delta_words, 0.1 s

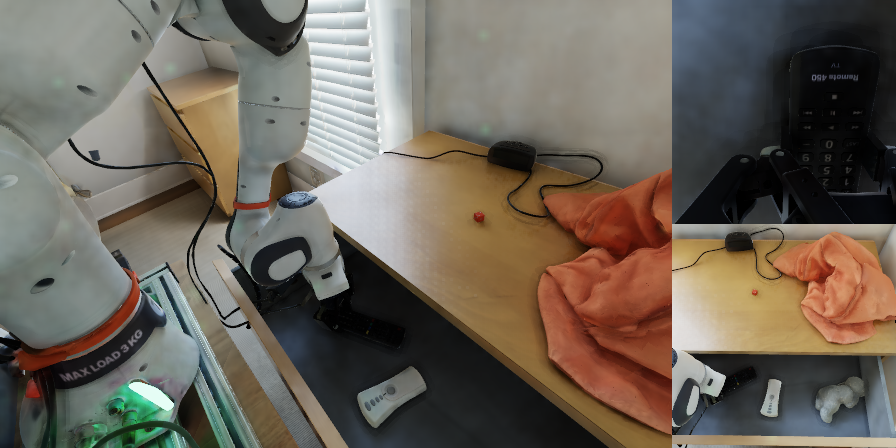R -87 655 468, 9 99 -5, 48 0 88, 51. Camera 432, -10 61 78, 99 16 0

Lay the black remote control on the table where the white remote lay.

R left 3 up 23 near 1 tipaway 0 close 40
